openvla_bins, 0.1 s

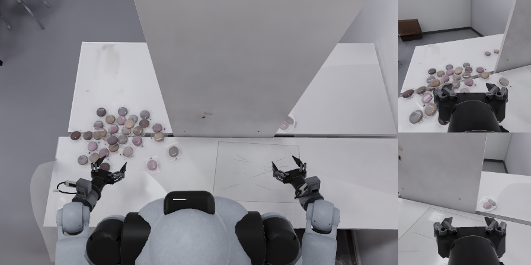R 332 108 1195, -20 -54 82, 97 -25 7, 86. L -329 108 1190, 25 -55 80, 96 27 -11, 90. Camera 1326, -1 -33 -95

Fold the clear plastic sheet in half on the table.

143 137 134 122 133 136 177 128 128 128 128 128 128 255
